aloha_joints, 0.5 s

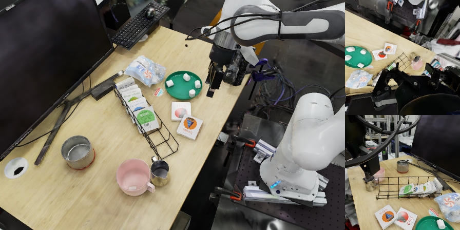R joints 2 -40 -25 -150 9 111 -37, 338 -63 308, 10 39 -92, -28 89 35, 88. Camera 234 560 1030, 21 -54 -82, -93 -36 1
[0.036, -0.704, -0.444, -2.622, 0.160, 1.945, -0.650, 1.00]

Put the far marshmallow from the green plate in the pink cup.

[0.140, -0.070, -0.679, -2.266, 0.375, 2.053, -1.285, 1.00]
